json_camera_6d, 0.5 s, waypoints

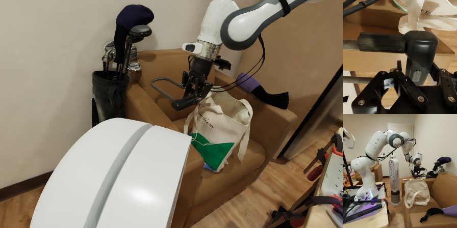R 75 -58 690, -26 87 42, 60 49 -64, 54. Camera 486, 9 -80 -59
{"arm": {"position": [0.075, -0.058, 0.690], "rotation": [0.761, -0.088, 0.643, 0.596, 0.487, -0.639], "gripper": 0.054}}

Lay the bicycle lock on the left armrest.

{"arm": {"position": [-0.001, -0.031, 0.695], "rotation": [0.767, -0.033, 0.640, 0.543, 0.564, -0.622], "gripper": 0.030}}
